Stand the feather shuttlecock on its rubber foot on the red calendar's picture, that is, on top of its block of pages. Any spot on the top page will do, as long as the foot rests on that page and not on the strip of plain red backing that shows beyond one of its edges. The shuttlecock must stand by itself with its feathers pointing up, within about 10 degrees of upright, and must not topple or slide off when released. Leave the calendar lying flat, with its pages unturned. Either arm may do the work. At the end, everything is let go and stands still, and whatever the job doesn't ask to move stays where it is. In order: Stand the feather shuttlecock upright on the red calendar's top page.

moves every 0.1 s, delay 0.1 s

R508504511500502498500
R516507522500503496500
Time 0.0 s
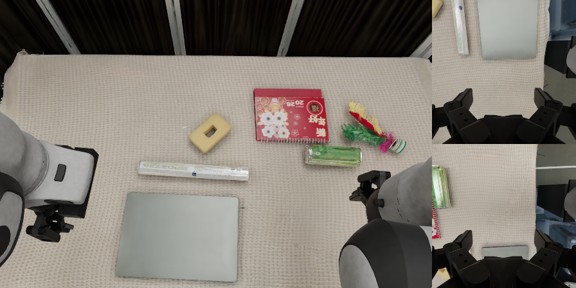C569 R562642266498600498493498400085e556557149 L438641277497600499491499400085e432557159

R525511533499505494495
R531515540498506492495
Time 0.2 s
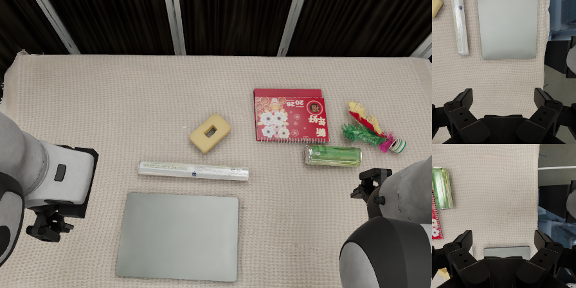C569 R563642268500600499492499400084e556556150 L438641277497600499491499400085e432557159

R533518544497507491500
R525516536497505493500
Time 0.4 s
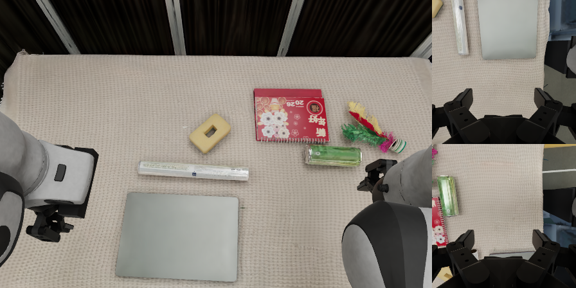C569 R568644272503600500489500401080e556554156 L438641277497600499491499400085e432557159

R524517537497505493500
R525517538498505492500
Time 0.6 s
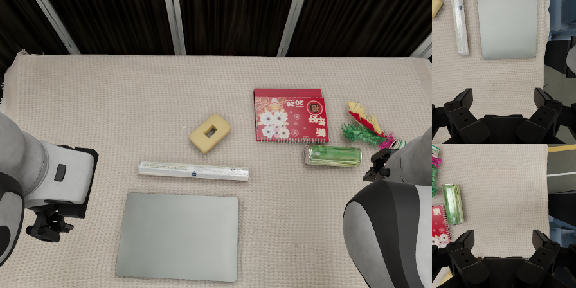C569 R571646277505600498487499401080e556552163 L438641277497600499491499400085e432557159

R528517542498506491500
R522514534498505493500
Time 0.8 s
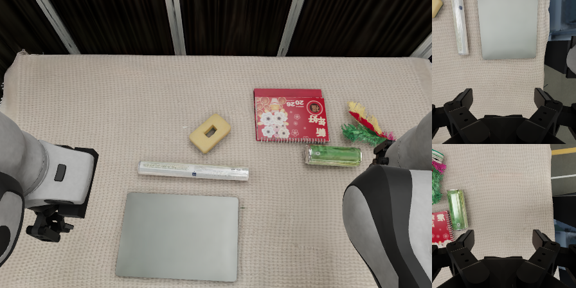C569 R575648282509600498485499401080e556550169 L438641277497600499491499400085e432557159

R523516535498505493495
R525518537498506493495
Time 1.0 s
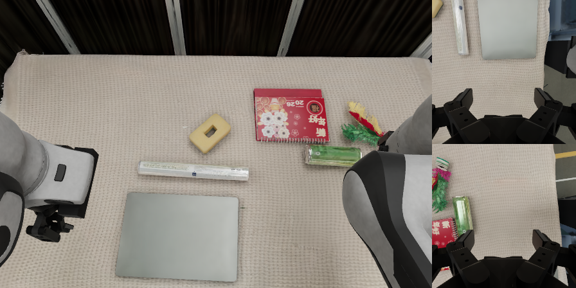C569 R578650286512599497482499402079e556549175 L438641277497600499491499400085e432557159

R529520541498506492500
R523517534498505493500
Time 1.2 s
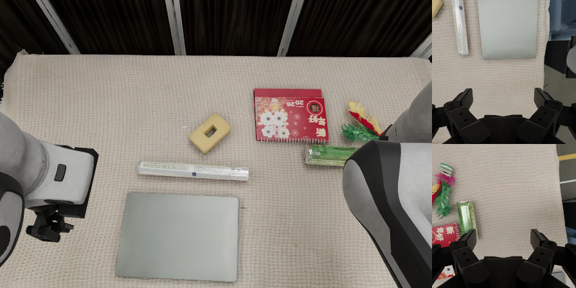C569 R581651290514599496480499402075e557549180 L438641277497600499491499400085e432557159

R524519535498505493500
R525520537498506493500
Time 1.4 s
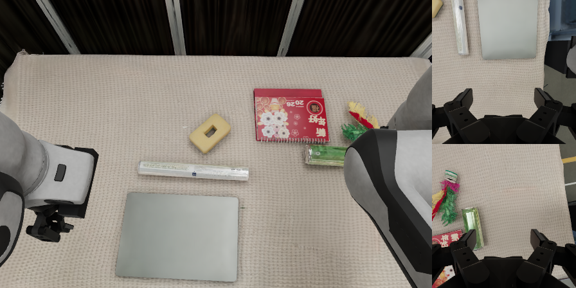C569 R584653293517599495478499402075e558549185 L438641277497600499491499400085e432557159

R528522541498506492500
R522518534498505494500
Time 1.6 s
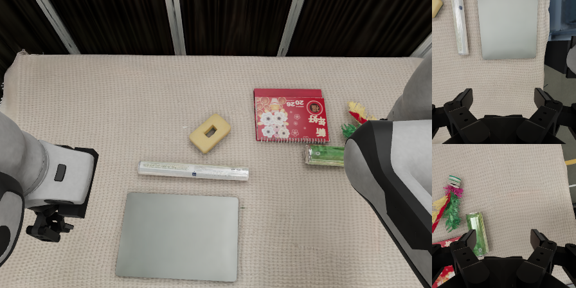C569 R588656298520598494476499403075e559549192 L438641277497600499491499400085e432557159

R523521536498505493494
R525522537498506493494
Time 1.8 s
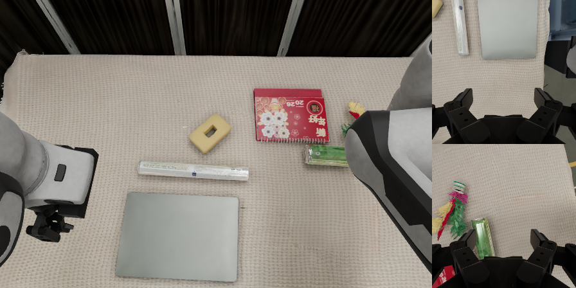C569 R592658302523597492473498404074e560550198 L438641277497600499491499400085e432557159

R528524540498506492495
R523521534498505494500
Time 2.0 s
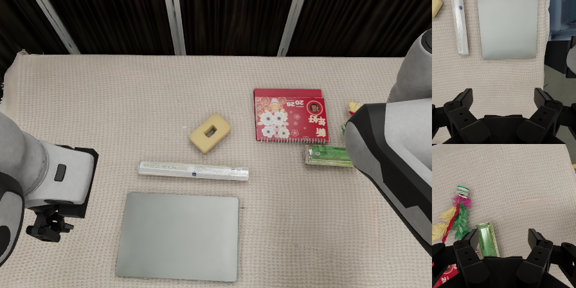C569 R595660306526596491471499404069e562551204 L438641277497600499491499400085e432557159

R524523534498505493500
R526525535498506492500
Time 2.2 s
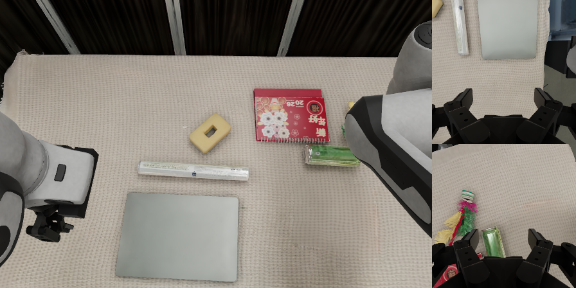C569 R598663311528595489469498405069e563553210 L438641277497600499491499400085e432557159

R530527537498507491500
R524522530498506493500
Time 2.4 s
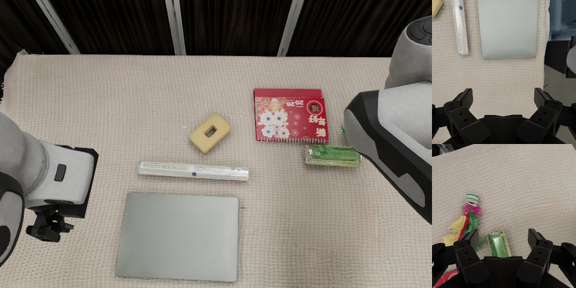C569 R601666315531594488467499406069e564555215 L438641277497600499491499400085e432557159

R527525530497507493500
R529526530496507492500
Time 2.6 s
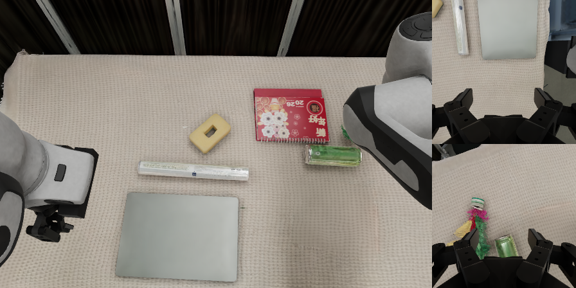C569 R604670319533593487464500407069e566558221 L438641277497600499491499400085e432557159

R532528532495508490500
R525523525495507491500
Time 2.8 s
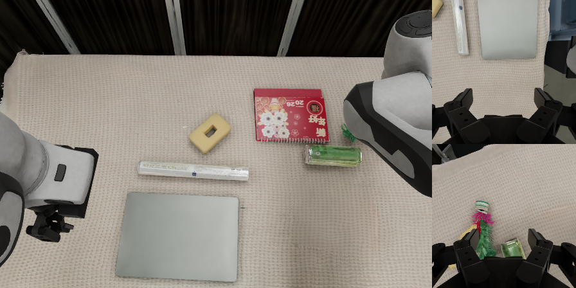C569 R607673322536592485462500408069e567560226 L438641277497600499491499400085e432557159

R525527525495507491500
R526530524494508490500
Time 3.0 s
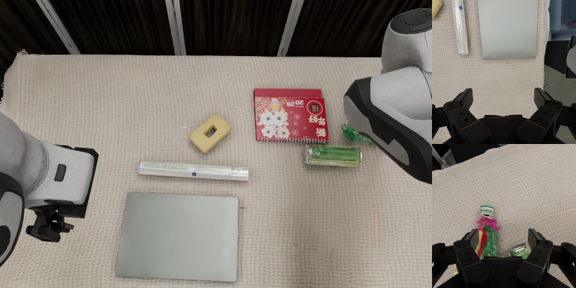C569 R611677325538591483459500409069e568564231 L438641277497600499491499400085e432557159

R527531524494509488500
R523527521495507490500
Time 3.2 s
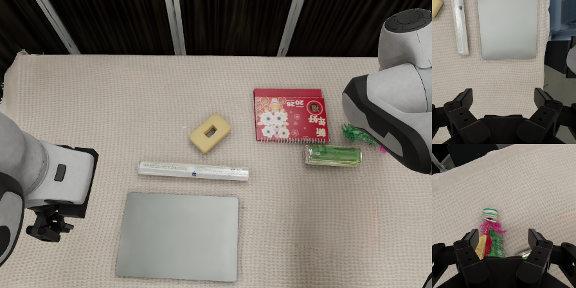C569 R614680328540589480456499410069e569568236 L438641277497600499491499400085e432557159

R520526517495507490500
R518523512495507490500
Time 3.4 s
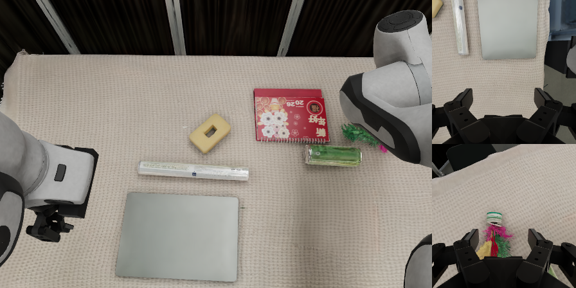C569 R617685330543587476453499412069e570572241 L438641277497600499491499400085e432557159

R516520509495506490500
R514517508496505491500
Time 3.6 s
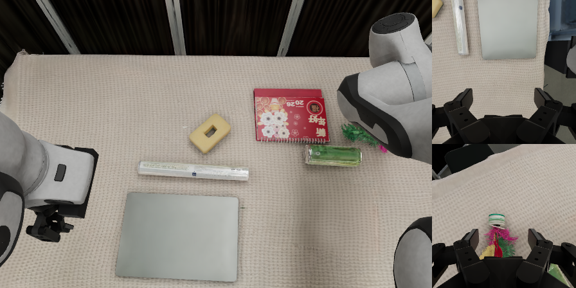C569 R619688331545585474451499413069e570576244 L438641277497600499491499400085e432557159

R512514507496505492500
R511511506497504493500
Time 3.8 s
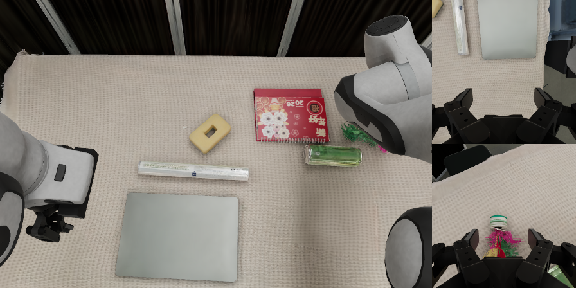C569 R621691331547584471449499414069e570579247 L438641277497600499491499400085e432557159

R511509505497504494500
R510508504497504494500
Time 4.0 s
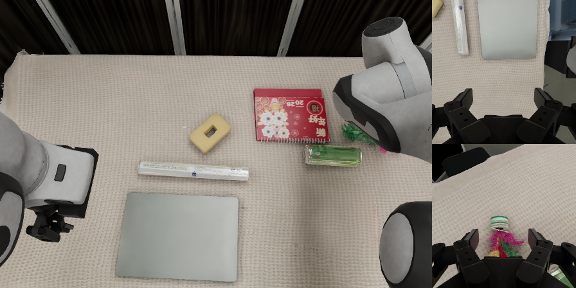C569 R622693332547583470448499415069e570581249 L438641277497600499491499400085e432557159

R510508504497504494500
R509508504497503494500
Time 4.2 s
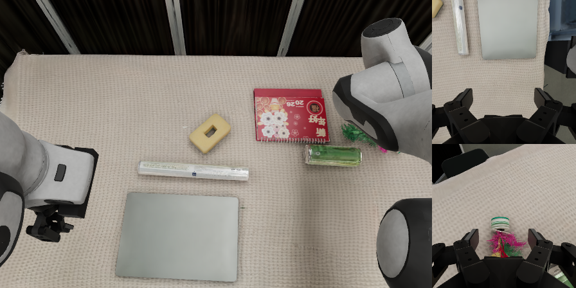C569 R622694332548582469447499415069e570582249 L438641277497600499491499400085e432557159

R507506504498502494500
R506504503498502495500
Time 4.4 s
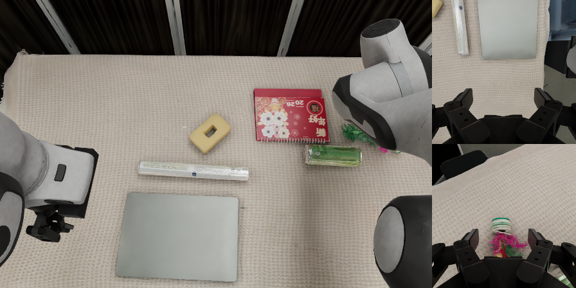C569 R623695332548581468446499416069e570584251 L438641277497600499491499400085e432557159

R505501503498502495500
R505499502498501496500
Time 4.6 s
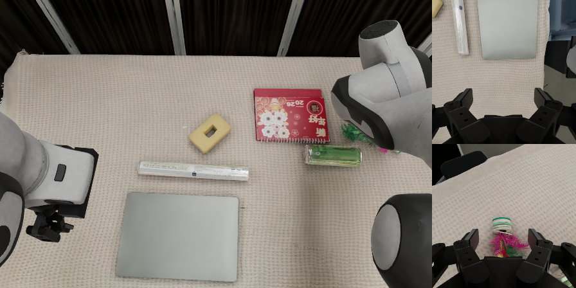C569 R623696332549581467445499416069e570585251 L438641277497600499491499400085e432557159

R504499502498501496500
R504499502498501496500
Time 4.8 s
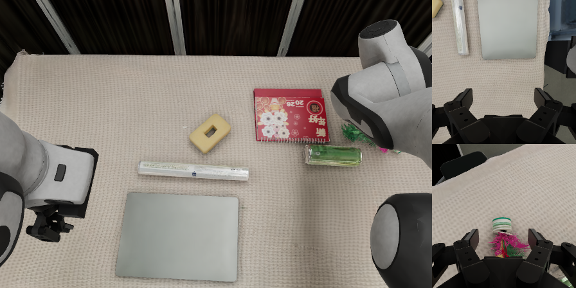C569 R624696332549581467445499416069e570585251 L438641277497600499491499400085e432557159

R503500502499501497500
R502501502
